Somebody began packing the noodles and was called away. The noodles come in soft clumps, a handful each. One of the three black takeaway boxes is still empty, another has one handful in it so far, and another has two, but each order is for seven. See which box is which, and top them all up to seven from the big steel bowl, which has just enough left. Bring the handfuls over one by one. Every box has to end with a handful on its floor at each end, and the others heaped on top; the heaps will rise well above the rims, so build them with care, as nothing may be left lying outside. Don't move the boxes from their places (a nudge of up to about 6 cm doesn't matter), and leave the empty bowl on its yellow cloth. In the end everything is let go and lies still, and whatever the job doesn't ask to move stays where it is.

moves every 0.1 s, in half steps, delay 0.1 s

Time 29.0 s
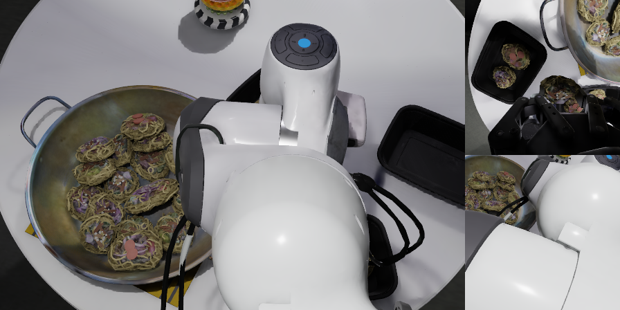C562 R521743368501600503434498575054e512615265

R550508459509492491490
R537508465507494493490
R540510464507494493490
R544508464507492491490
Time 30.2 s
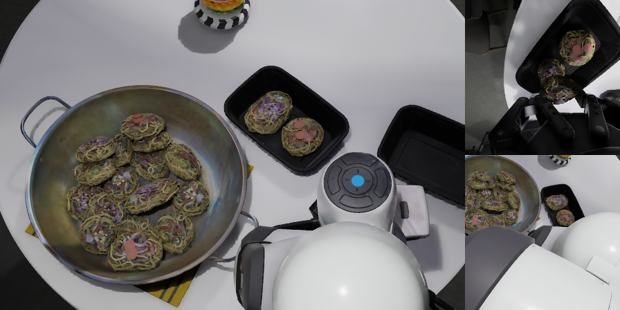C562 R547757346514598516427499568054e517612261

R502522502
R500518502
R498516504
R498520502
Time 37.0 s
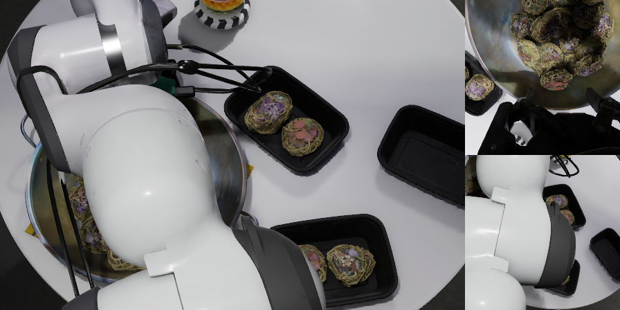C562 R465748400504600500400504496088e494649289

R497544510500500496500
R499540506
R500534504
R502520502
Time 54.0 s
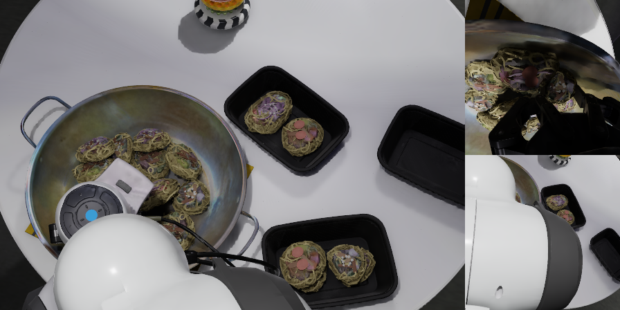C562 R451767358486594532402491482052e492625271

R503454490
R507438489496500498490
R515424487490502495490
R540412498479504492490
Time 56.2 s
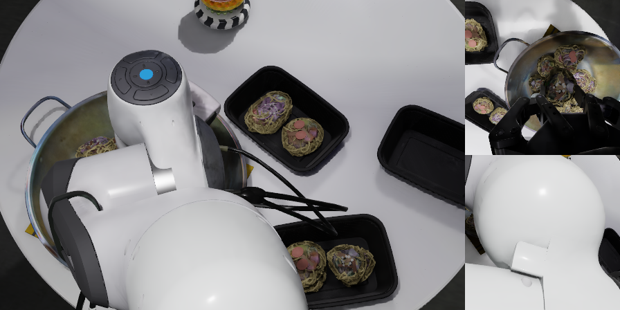C562 R478735357496600508401497489052e509609254

R575508491494502499490
R549504493
R537504491496500500490
R549504491494500497490
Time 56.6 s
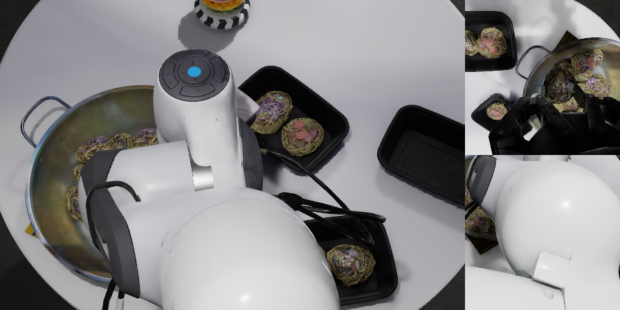C562 R490737355497600504401497490052e512609254

R577506489492502497490
R551502495
R537504493496502498490
R547506490494502497490
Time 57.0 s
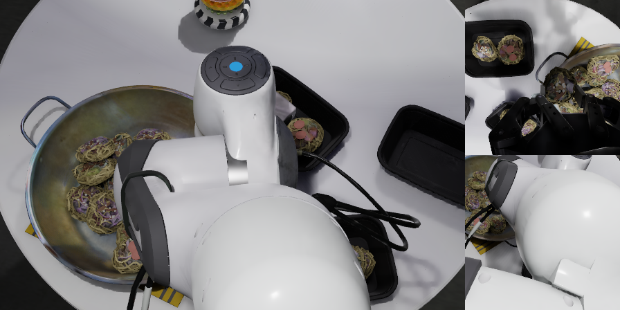C562 R501738354498600501400498491052e514609254

R577508491494502497490
R577508493494502497490
R565508490492502497490
R553506493494500497490
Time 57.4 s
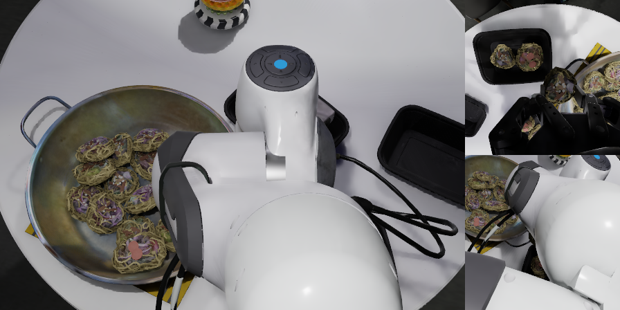C562 R513739352499600497400499493052e516609255

R561504496494502497490
R565506492494502497490
R551506495
R549506497496500498490
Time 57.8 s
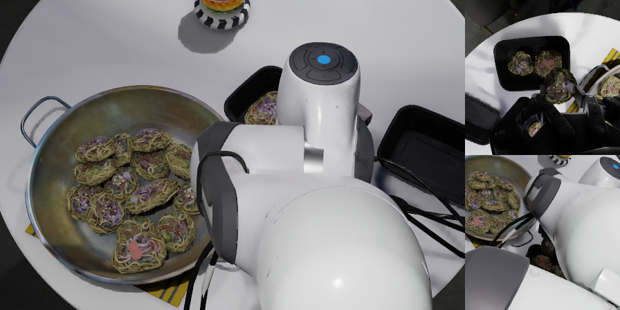C562 R527740350501600492400500494052e519610256

R551508493494502497490
R565514494494502497490
R565520496
R545528494496500498490
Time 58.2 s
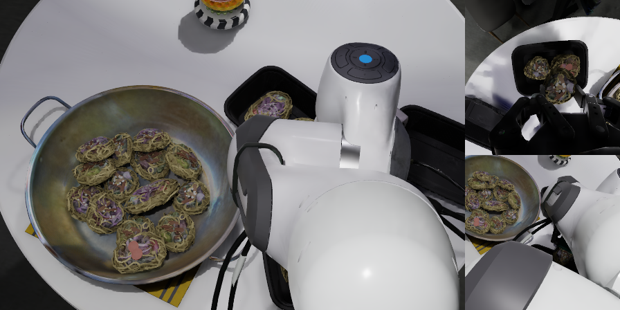C562 R538742349501599489400501496052e521611259

R537534495
R528538499
R524540500
R514538499
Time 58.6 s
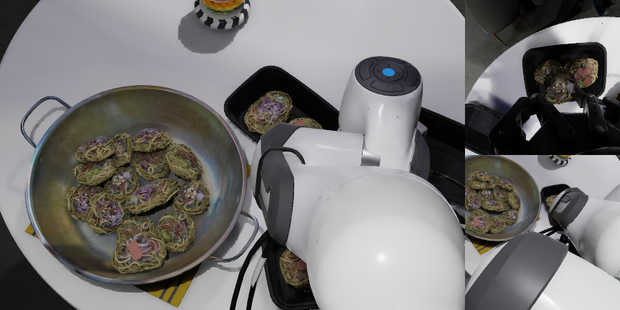C562 R545749348502599487400502496052e523613263

R508534499
R504520500
R502516500
R502516500
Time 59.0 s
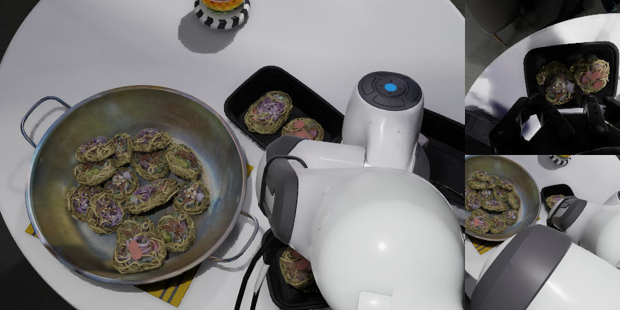C562 R547755348502599487400502496052e524616266

R502522498
R502516500
R500512500
R500512500
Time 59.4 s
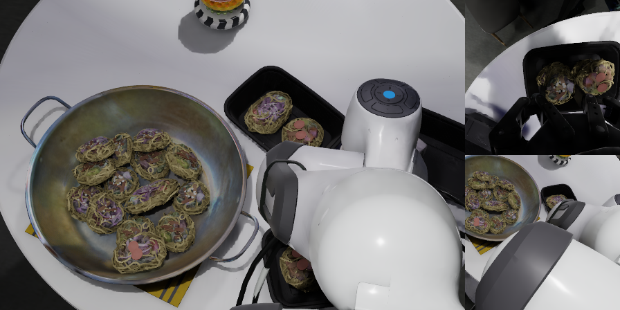C562 R547758347502599487400502496052e524617268

R500516500
R502516500
R500508500
hold
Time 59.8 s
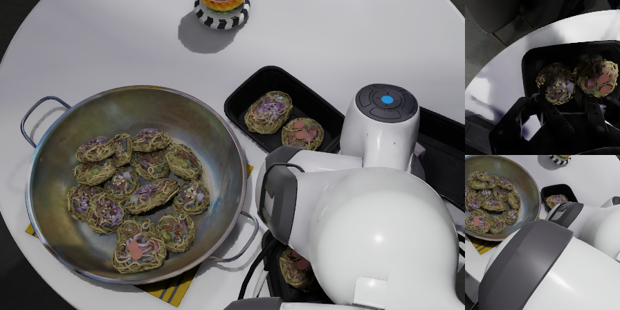C562 R547761347502599487400502496052e524618269

hold
hold
R502500500500500498514
R500500500500500498513
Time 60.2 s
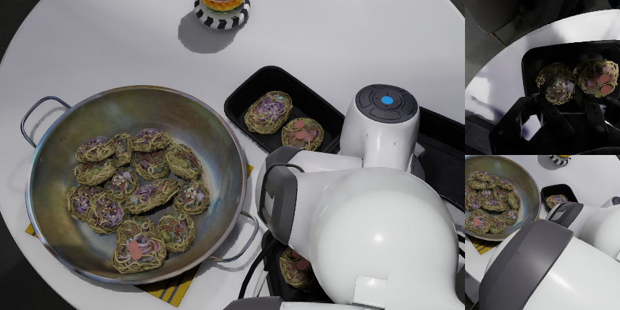C562 R547761347502599487400502496052e524618269

R500500500500500498513
R500500500500500500507
R502480500
R502462500
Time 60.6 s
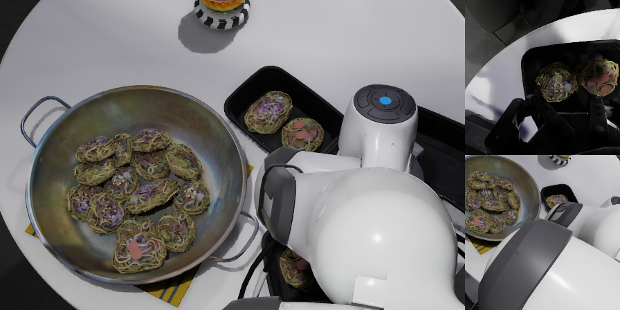C562 R547761348503599487400502496065e524618269

R494436503
R487428505
R458432520498496500500
R433442532500492500500
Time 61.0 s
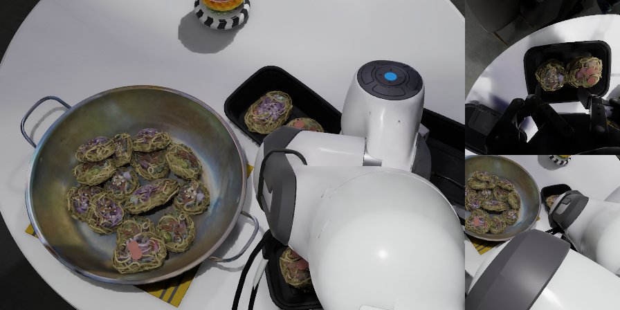C562 R545748349502599488400502495065e523614263

R422470537500492502500
R433490530500492502500
R443500529500492502500
R462500520
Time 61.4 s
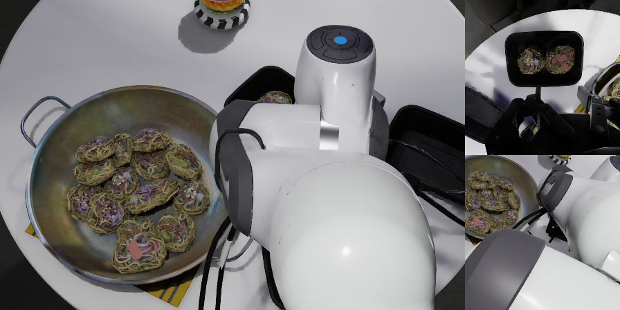C562 R531742356502599488401501489065e519613262

R458498518500496502500
R454498524502492502500
R431496534502488502500
R454500520500494502500
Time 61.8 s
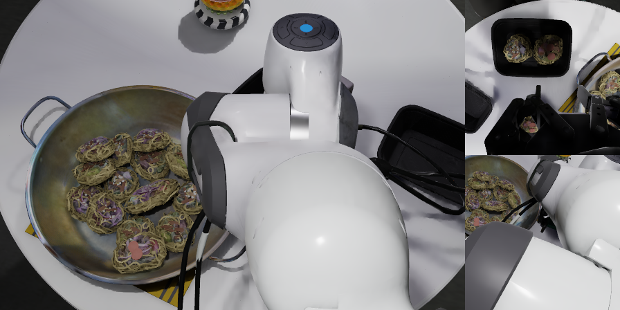C562 R520742360502599490401500483065e517614264

R464498519500496502500
R456496524502492502500
R426496535504488502500
R452502520500492500500
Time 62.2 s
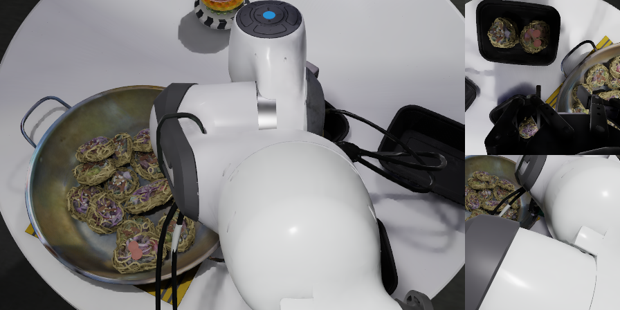C562 R510741365501600492403499477065e515616267

R466500519500494500500
R458496524502490502500
R431494532502488502500
R433498530500488502500
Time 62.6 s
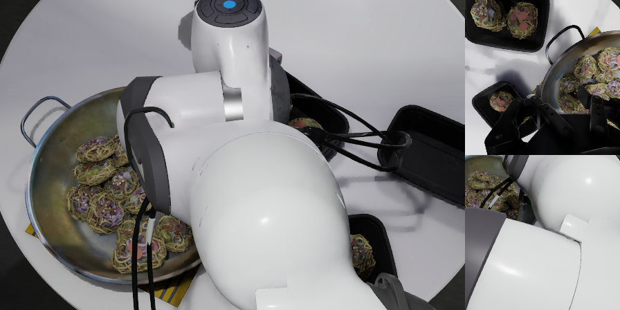C562 R500740370501600493405499470065e512618269

R441498533502490502500
R451498528502490502500
R445498525502490500500
R443498527500490500500
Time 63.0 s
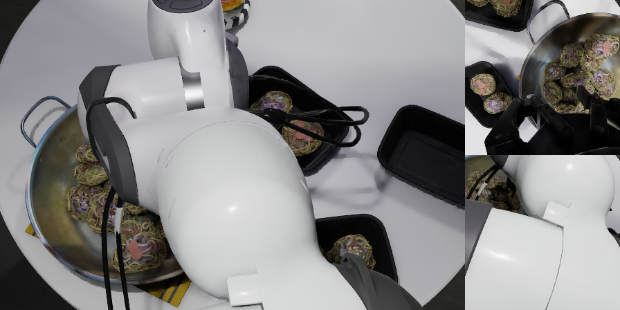C562 R487740376500600495407498463065e508622273

R456498522500494500500
R460498520500494500500
R455498526502490500500
R439496528502490500500
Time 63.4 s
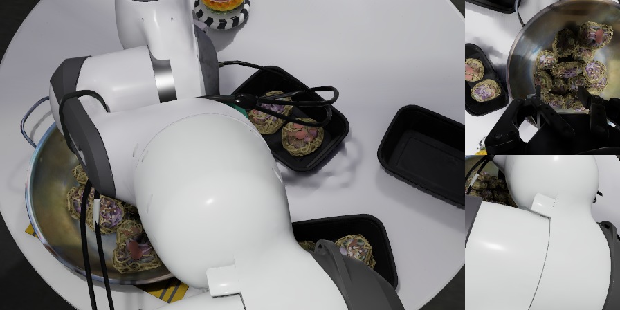C562 R478739380500600496410498457065e505626276

R441500527500492500500
R454498524500494500500
R458496524500494500500
R458498520500494500500
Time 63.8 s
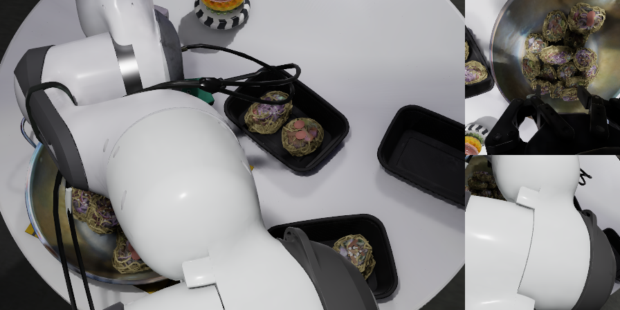C562 R468739385499600497412498452065e502630280

R460498520500496500500
R464498519500496500500
R468498517
R479500508
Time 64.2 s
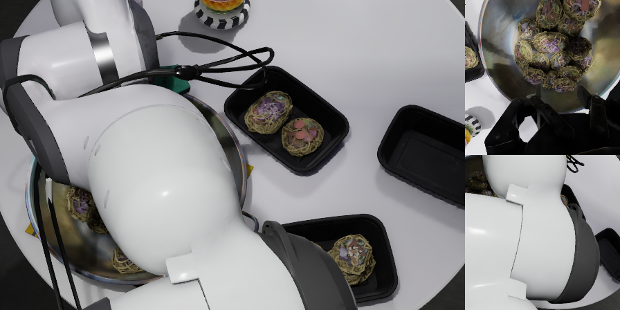C562 R459739389499600498414498449065e499635283

R485500509500498500500
R485498509
R481498508
R487502505
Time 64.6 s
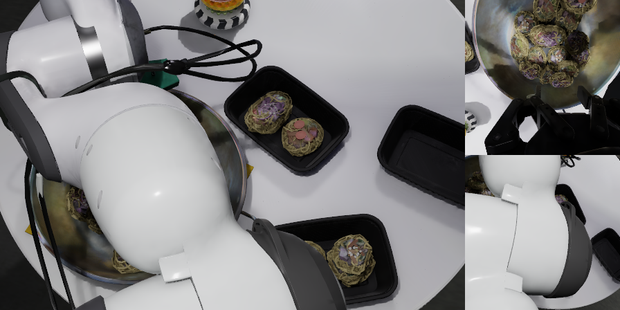C562 R455738391499600498415498448065e497638284

R489500505
R489500507500498500500
R485498507
R487500505
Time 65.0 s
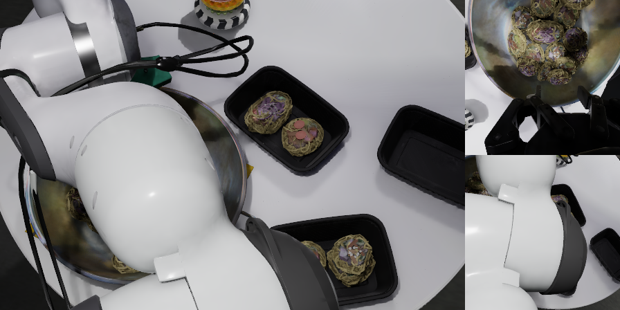C562 R453738392499600498415498447065e496640285

R494500503
hold
hold
hold
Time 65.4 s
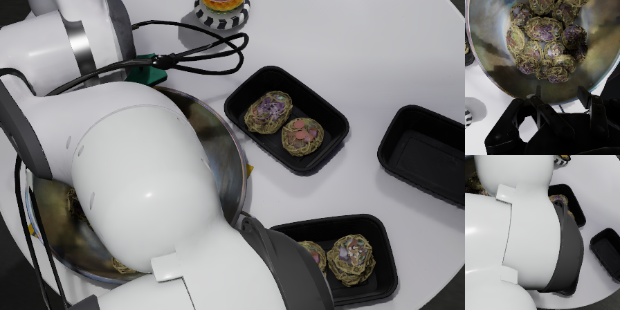C562 R451738393499600498415498447065e495641286

R488524503500500498522
R477548506500500498522
R473562508502500498519
R479556510502500498510
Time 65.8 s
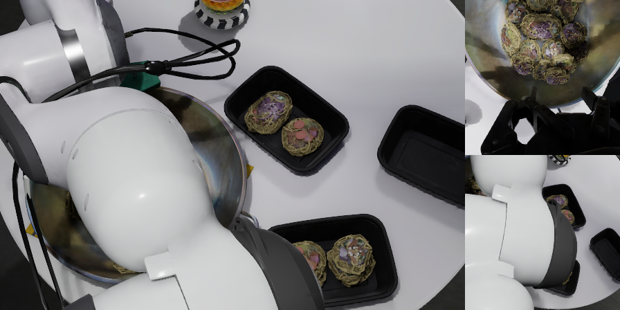C562 R448745393500600498415499447082e494645287

R487542507
R489542507
R493544505
R496542504
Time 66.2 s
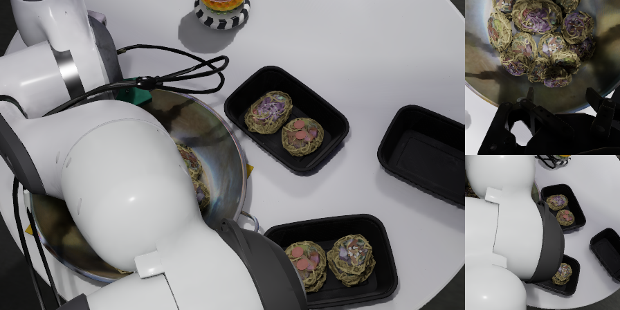C562 R446755394500600498415499447088e491652290

R498536502
R498530502
R500520504
R500516504
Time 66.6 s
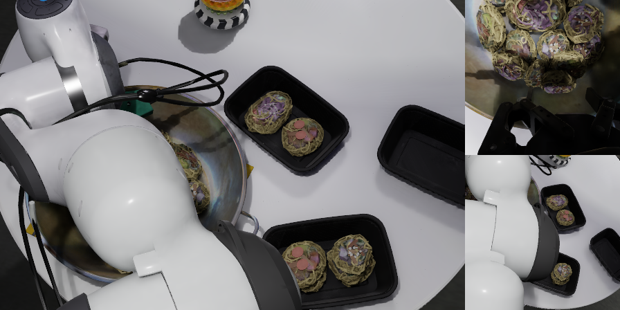C562 R445762394500600498415499447088e491656291

R500516502
R500518502
R500514502
R500510502
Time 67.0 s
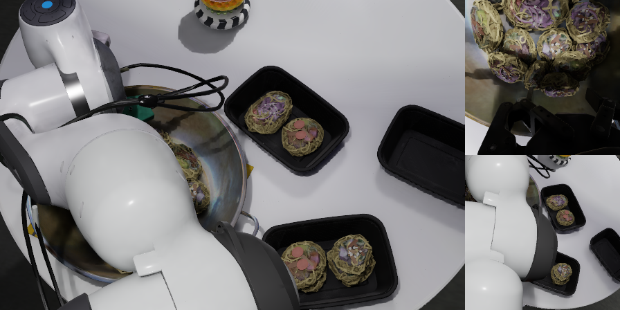C562 R445765394500600498415499447088e490658291

R500510502
R500516502
R500514502
R500506502
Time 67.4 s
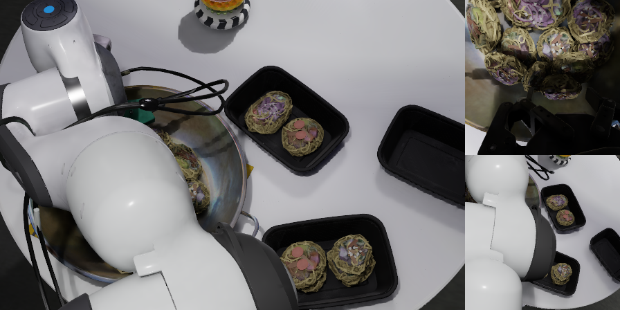C562 R445768394500600498415499447088e490659292

hold
hold
hold
hold
R500500500502500500460
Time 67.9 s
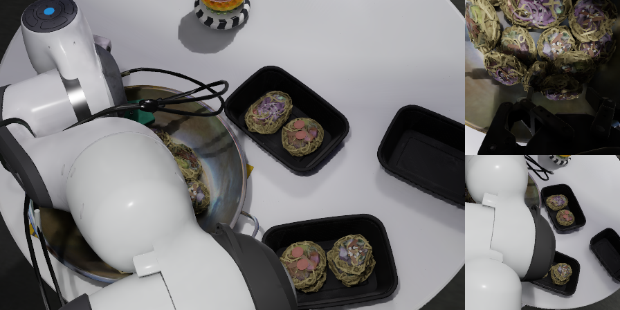C562 R445768394500600499415500447088e490660292

R500500500502500500460
R500500498502500500460
R500500500500500500460
R500500500500500500460
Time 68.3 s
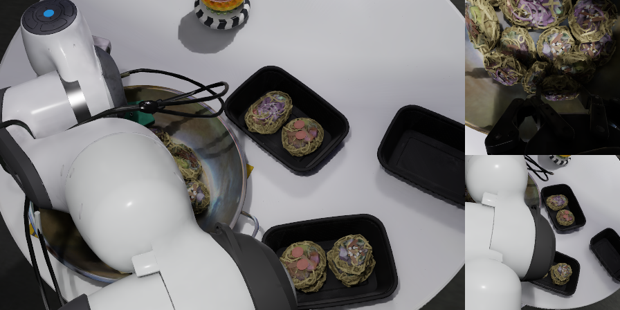C562 R445768394500600499415500447065e490659292

R500500500500500500460
R500498500500500500460
R500496500500500500460
R500488500500500500460
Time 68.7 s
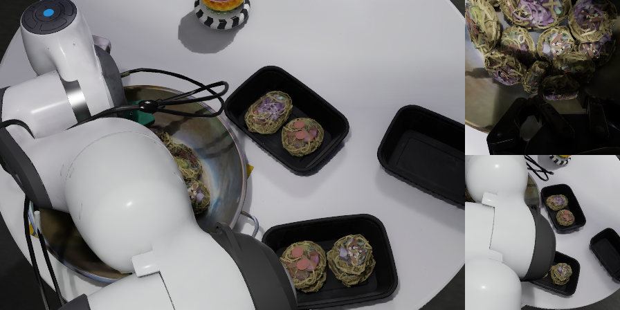C562 R445768394500600499415500447059e490659292

R500480500
R500468500
R500464498
R501454494
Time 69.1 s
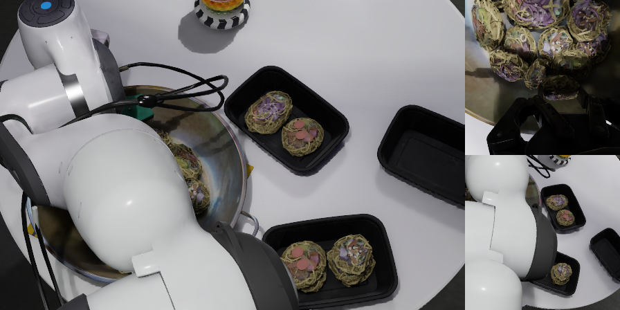C562 R445764395500600500415500447059e490656291

R501446492
R504430482504506500490
R504420474508510501490
R508416463510508501490
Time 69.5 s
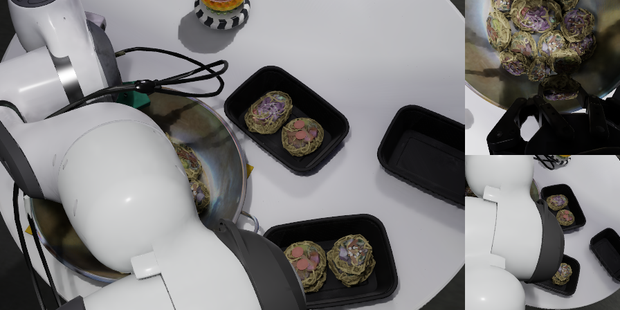C562 R445754394500600501414501448059e491650289

R510416459508508501490
R508452475504506500490
R505488490
R498512504
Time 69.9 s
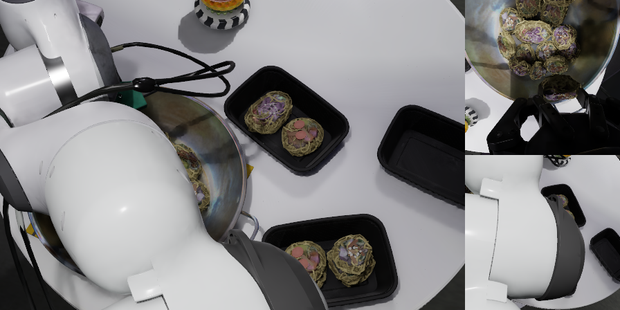C562 R447737387500600506411503454059e494633279

R498506504
R498492502
R500494498
hold
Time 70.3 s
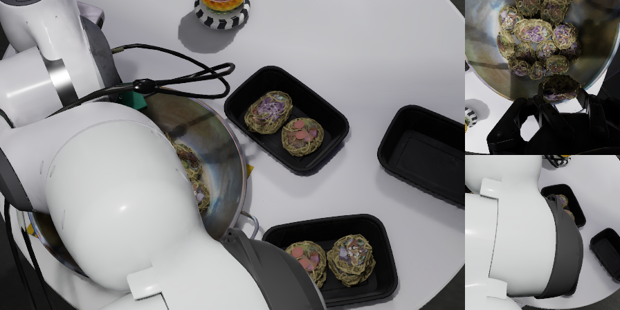C562 R447738388500600506411503454059e493634280

hold
hold
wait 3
R525500486502500500490
R553502473506502501490
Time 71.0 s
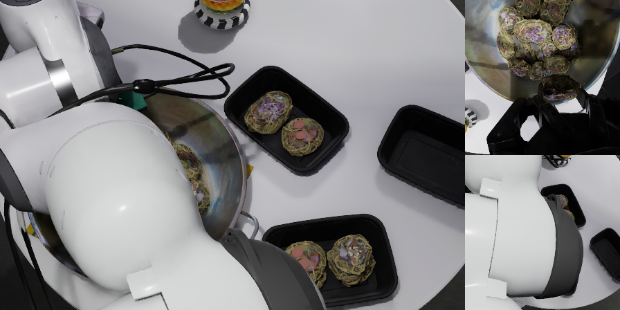C562 R447738387500600506411503454059e493634280

R557502467
R553500467506502503490
R551502469506502503490
R564504462508502503490
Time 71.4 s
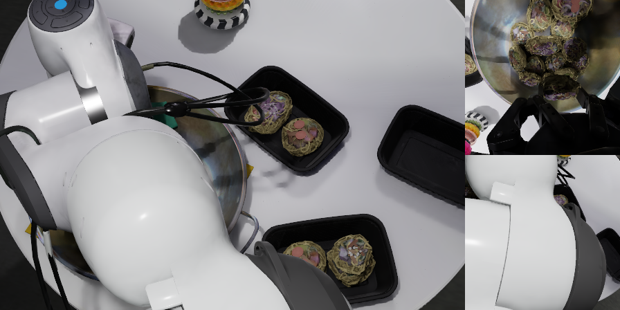C562 R457739382500600509411504455059e498626274

R543502474
R535500475504502500490
R543502474506504501490
R568502462510504503490
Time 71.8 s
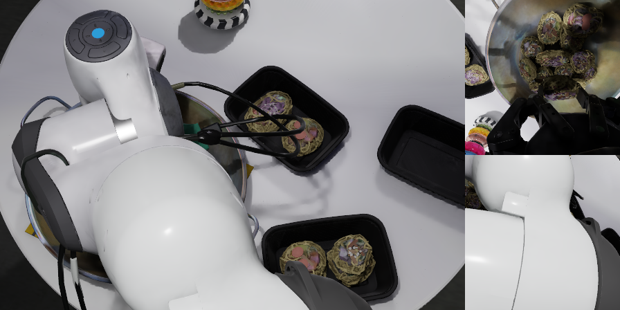C562 R468739377499599514410505457059e502619269

R545500472506502503490
R536500475506502503490
R541502474508504503490
R566504460510504503490
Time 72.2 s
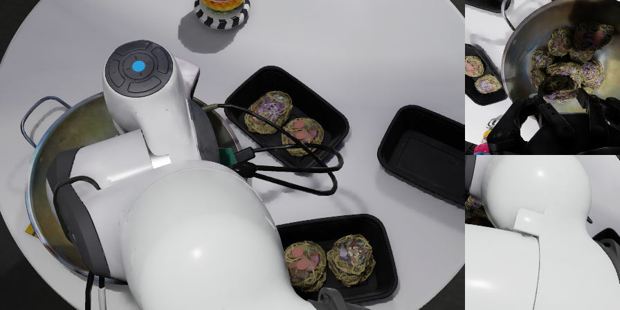C562 R477739372498598518409506459059e506615264

R545500472
R532500479506502503490
R540502476508504503490
R566504460510504503490
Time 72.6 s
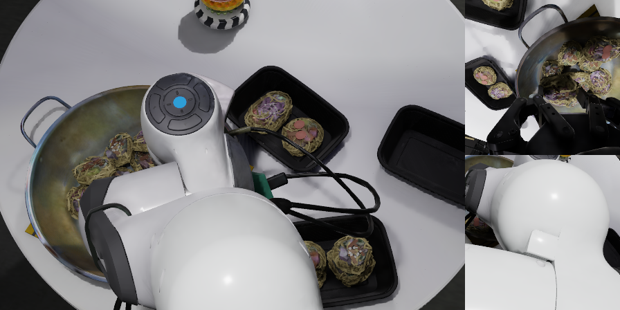C562 R488740366497597524407507463059e510611258

R568500458510504503490
R558500465510504503490
R547502470508504503490
R551502469508502503490
